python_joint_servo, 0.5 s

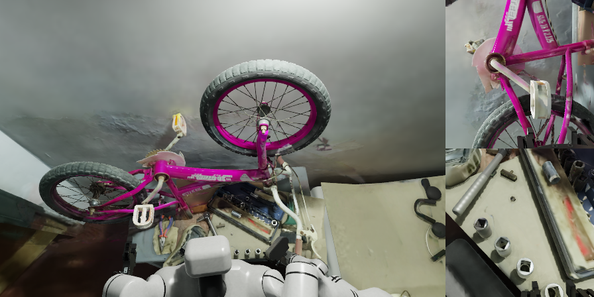R joints -21 73 -142 -111 -149 -22 174, 150 -228 42, 33 33 -89, 71 -71 0, 40. L joints 79 -73 133 118 157 -52 -84, 159 295 313, 97 2 -26, -26 -1 -97, 50. Camera -19 -33 1398, 45 -1 -89, -5 -100 -1
right.servo_j([-0.363, 1.281, -2.470, -1.929, -2.609, -0.388, 3.033])
right.gripper.move(0.040)
left.servo_j([1.377, -1.276, 2.316, 2.057, 2.734, -0.905, -1.467])
left.gripper.move(0.050)

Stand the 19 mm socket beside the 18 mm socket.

right.servo_j([-0.429, 1.280, -2.314, -2.132, -2.642, -0.621, 3.187])
